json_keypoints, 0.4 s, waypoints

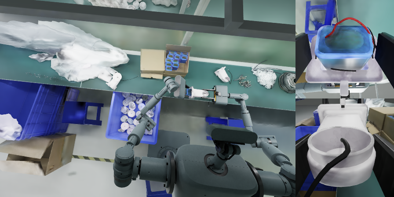R 478 -136 583, 0 99 -13, 100 0 -1, 57. L 477 -1 591, 0 -65 -76, 100 0 0, 69. Camera 220 294 1560, 17 2 -99, 11 -99 0
{"right": {"points": [477.7, -255.2, 598.6, 439.0, -136.2, 583.0, 516.2, -136.2, 582.5]}, "left": {"points": [476.6, 76.6, 682.2, 521.1, -0.9, 590.7, 432.2, -0.6, 590.4]}}

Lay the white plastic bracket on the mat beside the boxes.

{"right": {"points": [479.2, -256.1, 600.7, 461.5, -137.0, 585.1, 497.8, -137.2, 585.0]}, "left": {"points": [472.2, 96.9, 686.1, 516.5, 20.3, 593.9, 428.8, 19.8, 593.9]}}
